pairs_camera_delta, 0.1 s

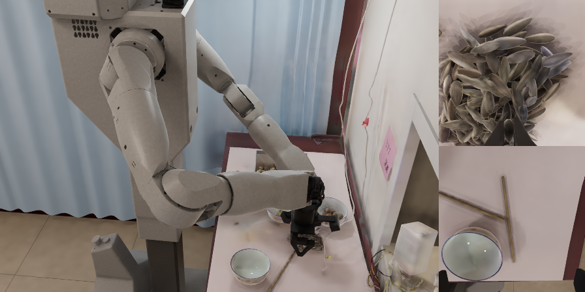R 240 286 1405, 0 82 57, -13 56 -81, 89. L 330 322 1782, 0 83 56, -22 -55 81, 7. Base. Head 0 62. Camera 1314, 0 -83 -56

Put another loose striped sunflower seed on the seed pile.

R: position x=+0 y=+0 z=+0 rotation rx=+0.1 ry=+0.0 rz=+0.0 | L: position x=-1 y=+1 z=+0 rotation rx=+0.1 ry=+0.2 rz=+0.1 grip=-1 | base forward=+0 left=+0 turn_left=+0.0
